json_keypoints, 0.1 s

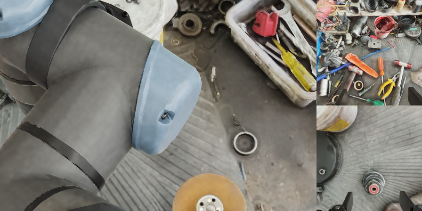R 553 -24 91, 0 0 -100, -93 -37 0, 71. L 372 359 427, 49 -1 -87, 0 -100 1, 88. Camera 283 -62 771, 37 -10 -92, -28 -96 -1
{"right": {"points": [553.7, -24.0, 211.2, 595.4, -7.1, 91.1, 511.3, -41.0, 91.4]}, "left": {"points": [313.4, 360.1, 532.0, 372.0, 305.3, 427.8, 371.7, 412.8, 426.5]}}

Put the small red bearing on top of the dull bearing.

{"right": {"points": [549.6, -12.3, 258.7, 599.0, 8.0, 138.5, 499.3, -32.3, 138.8]}, "left": {"points": [313.4, 360.2, 532.0, 372.0, 305.3, 427.8, 371.7, 412.9, 426.5]}}
